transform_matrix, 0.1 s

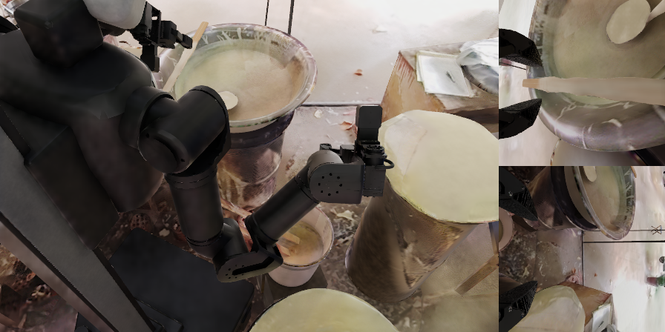R 378 -439 983, 74 32 -59, 41 -91 3, 92. L 545 182 982, 64 4 -77, -24 96 -14, 51. Camera -321 -506 1741, 55 27 -79, 45 -89 0
right matrix: 0.533 0.412 0.739 0.378 0.264 -0.911 0.318 -0.439 0.804 0.026 -0.594 0.983; gripper: 0.092
left matrix: -0.731 -0.239 0.639 0.545 -0.276 0.960 0.043 0.182 -0.624 -0.145 -0.768 0.982; gripper: 0.051

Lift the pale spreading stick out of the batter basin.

left matrix: -0.731 -0.239 0.639 0.547 -0.276 0.960 0.043 0.182 -0.624 -0.145 -0.768 0.978; gripper: 0.050
